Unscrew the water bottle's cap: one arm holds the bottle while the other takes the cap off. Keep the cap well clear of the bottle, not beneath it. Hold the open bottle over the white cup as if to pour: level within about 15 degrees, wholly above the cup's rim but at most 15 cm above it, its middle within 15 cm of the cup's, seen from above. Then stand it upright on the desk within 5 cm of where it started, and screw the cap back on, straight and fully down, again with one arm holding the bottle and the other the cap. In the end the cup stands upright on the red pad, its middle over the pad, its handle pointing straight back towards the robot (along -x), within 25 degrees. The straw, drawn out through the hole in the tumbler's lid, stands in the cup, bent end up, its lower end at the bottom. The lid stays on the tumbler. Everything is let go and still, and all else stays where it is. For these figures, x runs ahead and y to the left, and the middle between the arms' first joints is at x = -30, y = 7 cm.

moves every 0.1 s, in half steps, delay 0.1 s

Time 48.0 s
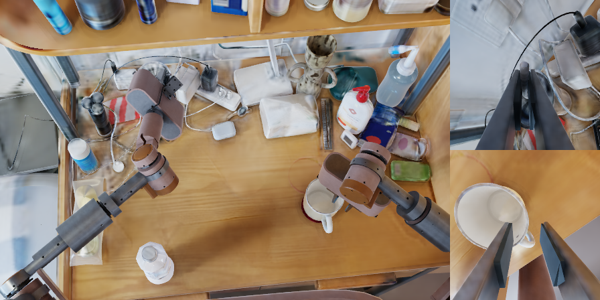C568 R564797338500600500580500440027e621760293 L464783411503550587561568459005e408757285

R494486497 L506470499
R494486495502500502500 L506470499
R496486498 L506470499
R496488498504500500500 L506472499
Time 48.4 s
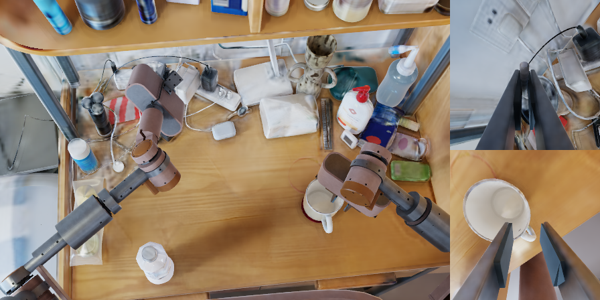C568 R563794337499600501580501440027e620760293 L465777411503550587561568459005e408756287

R496492498 L504478498
R496490498 L504478498e493492509
R496488496 L504474498
R496486496502500502500 L506470499
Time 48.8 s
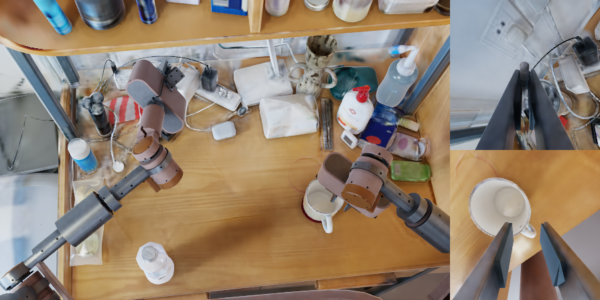C568 R562792336499600503580502440027e619760293 L466772411503550587561568459005e408755288

R496486498 L506470499
R496488498502500500500 L506470499
R494488497 L506470499
R494486495504500500500 L506470497
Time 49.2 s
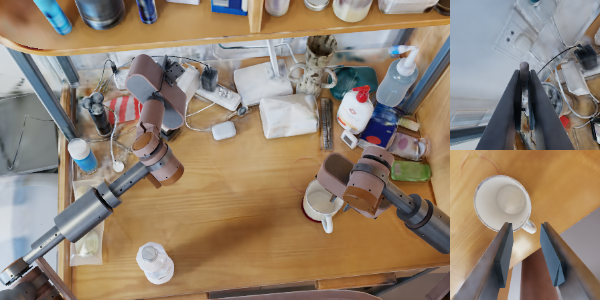C568 R562789336498600504580504440027e618760294 L467766410503550587561568459005e408753290

R496488498 L504476498
R496490498 L504478498
R496488496502500502500 L506474499
R496488496 L506470499
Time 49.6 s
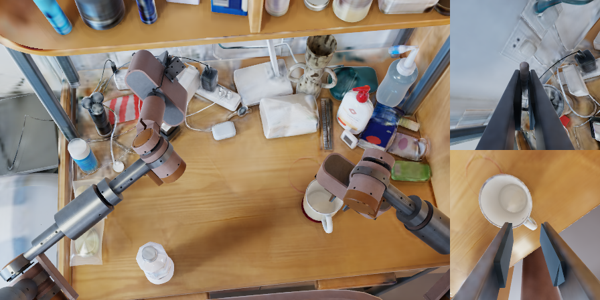C568 R561786335497600506580506440027e617760294 L468761410503550587561568459005e409752292

R496488498 L506470499
R494488497502500500500 L506470499
R494486497 L506470499
R494486495502498500500 L506470499
